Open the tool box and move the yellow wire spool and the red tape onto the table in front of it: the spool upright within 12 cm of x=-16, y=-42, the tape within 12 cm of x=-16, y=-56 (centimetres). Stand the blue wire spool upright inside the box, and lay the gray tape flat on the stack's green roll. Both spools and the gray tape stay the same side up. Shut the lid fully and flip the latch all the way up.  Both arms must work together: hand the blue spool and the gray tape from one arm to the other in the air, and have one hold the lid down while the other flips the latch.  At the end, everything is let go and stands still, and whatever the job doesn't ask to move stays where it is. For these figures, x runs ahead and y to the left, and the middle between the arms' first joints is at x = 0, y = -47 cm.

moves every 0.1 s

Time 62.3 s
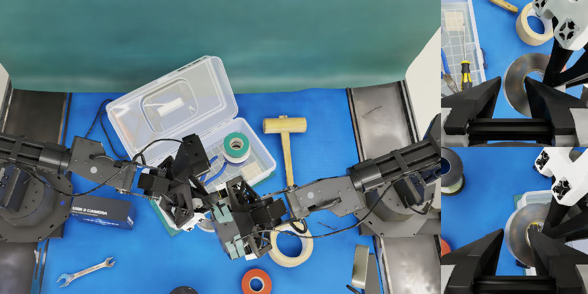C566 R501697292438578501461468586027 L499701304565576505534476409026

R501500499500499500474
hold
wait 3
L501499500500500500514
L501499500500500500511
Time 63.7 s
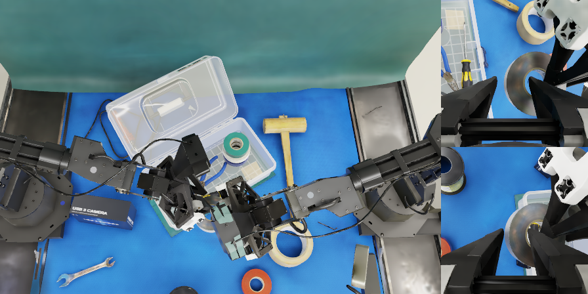C566 R501698292438579500460468586027 L498700304564576505535476409036

L485479500
L477472500
L471470500
L479479500
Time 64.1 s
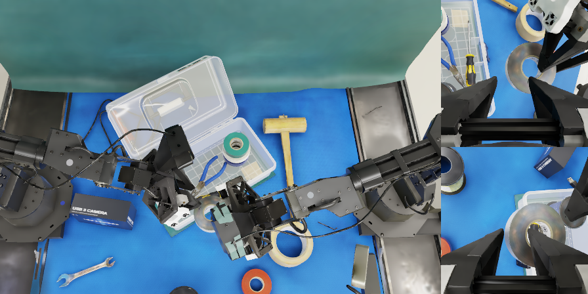C566 R501698292438579500460468586027 L491691304566575504535475410036

R503504507500504500490 L475486501
R507508513500506500490 L468489502
R508508514500506500490 L469490502
R510510520500509501490 L466493503
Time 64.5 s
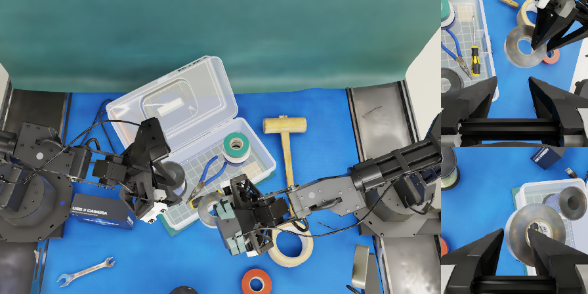C566 R503701295439579504465468588027 L482686305566575504534475410036

R513514526500512501490 L462497504
R512513524500510500490 L466499504
R513514526500511500490 L472501504
R515518529500513500490 L475502504
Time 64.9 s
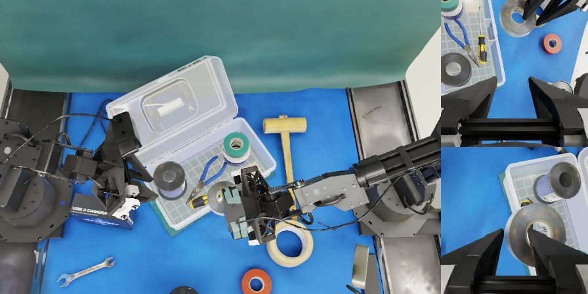C566 R507706303440579512478469592027 L471683306566575504534475409036

R514517528501512500490 L479503502
R515518529501512500490 L487504501
R517519531501513501490 L495507501
R515518528500512500490 L498508501
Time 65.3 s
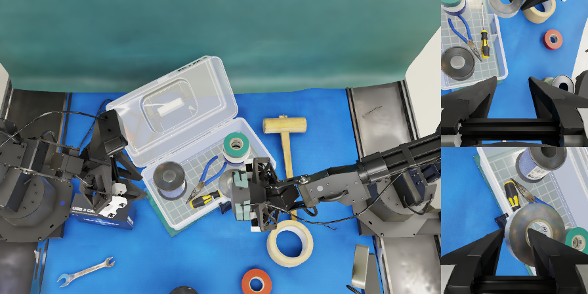C566 R513713313442579522492469595027 L467682306566575504534475409036

R513516526501511500490 L499507501
R512515523501509500490 L499507501
R511513520501508500490 L499507501
R510511517501507500490 L500506500
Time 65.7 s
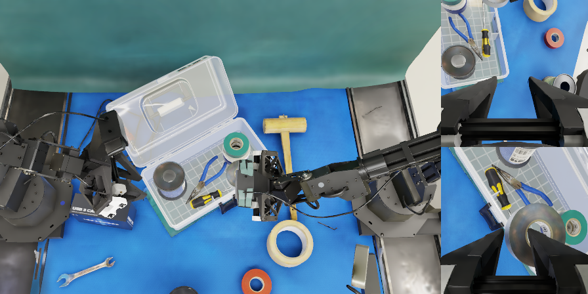C566 R516717320445579528503468595026 L466683306566575504534475409036

R507508512500505499490 L500504500
R506506509500504499490 L501503500
R505506509500504499490
R506506510501504499490
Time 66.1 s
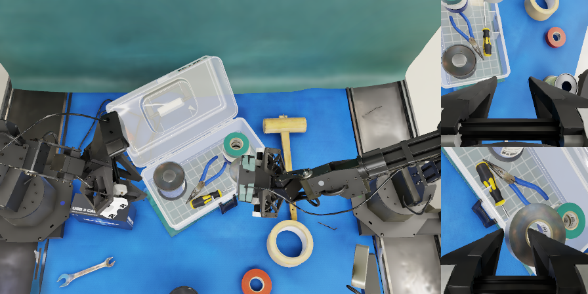C566 R518719323446579530507469595026 L466684306565576504534476409036

R506507510501504499490
R506507510500504500490
R505507509500504500490
R504505508500503499490
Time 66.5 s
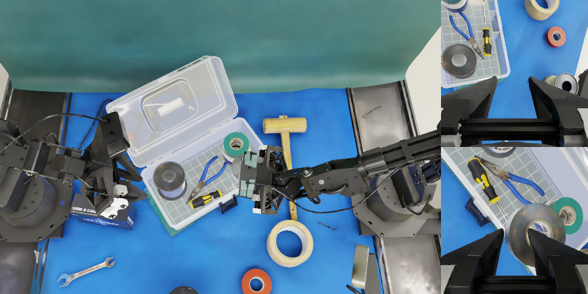C566 R519721326447579532511469594026 L467684306565576504534476409036

R503503505
R503503504
R502503503
R502503503
R502503502
R502503502
R502503502
R502502502
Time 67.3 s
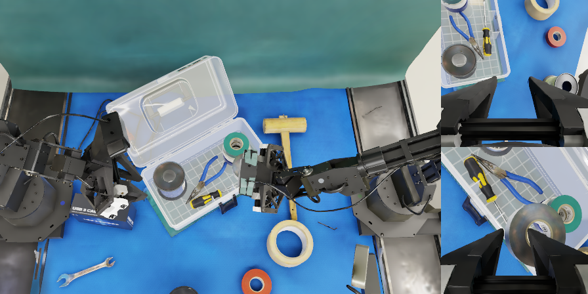C566 R520721326448579532512469594026 L467684306565576504534476409036

R501502501
hold
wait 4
R497502512
R495504525
